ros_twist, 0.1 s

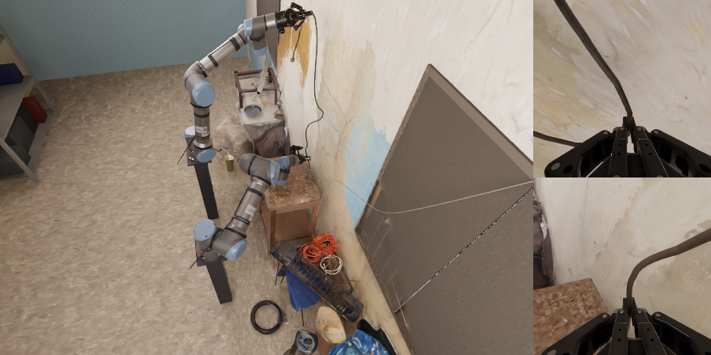R 740 208 717, 74 45 -50, 67 -55 50, 8. L 682 318 1648, 97 -15 19, -4 67 74, 8. Camera 125 -1174 2312, 14 62 -77, 97 -22 0

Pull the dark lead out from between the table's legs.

right_twist: {linear: {x: 0.002, y: 0.079, z: 0.142}, angular: {x: -0.29, y: 0.07, z: 0.09}}
right_gripper: {position: 0.000}
left_twist: {linear: {x: 0.000, y: 0.000, z: 0.000}, angular: {x: 0.00, y: 0.00, z: 0.00}}
left_gripper: {position: 0.000}
